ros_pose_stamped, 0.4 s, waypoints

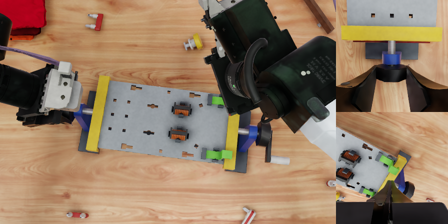R 321 -105 180, 37 14 -92, 38 -93 1, 0. L 315 184 109, -8 -70 -71, -99 12 -1, 44. Camera 148 -1 755, 24 0 -97, 0 -100 0
right_pose: {position: {x: 0.3214, y: -0.1048, z: 0.1796}, orientation: {x: -0.961, y: -0.190, z: -0.198, w: 0.032}}
right_gripper: {position: 0.0000}
left_pose: {position: {x: 0.3152, y: 0.1836, z: 0.1091}, orientation: {x: 0.612, y: -0.694, z: 0.254, w: 0.282}}
left_gripper: {position: 0.0442}

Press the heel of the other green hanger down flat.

right_pose: {position: {x: 0.3314, y: -0.1048, z: 0.1736}, orientation: {x: -0.956, y: -0.195, z: -0.216, w: 0.038}}
left_pose: {position: {x: 0.3150, y: 0.1838, z: 0.1085}, orientation: {x: 0.610, y: -0.694, z: 0.251, w: 0.287}}
left_gripper: {position: 0.0000}
